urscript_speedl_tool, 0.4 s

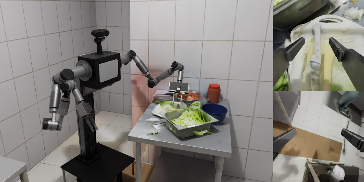R -262 733 1322, 47 80 -37, -8 -38 -92, 92. L 323 754 1771, -16 82 -55, -96 -1 27, 50. Base. Camera 851, 0 34 94, 100 0 0

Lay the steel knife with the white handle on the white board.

speedl(in_tool([0.000, 0.000, 0.000, 0.00, 0.00, 0.00]), a=5) # right
rq_move(0) # right
speedl(in_tool([0.045, -0.003, -0.063, 0.02, 0.01, 0.02]), a=5) # left
rq_move(117) # left
set_base([0.000, 0.000, 0.000])
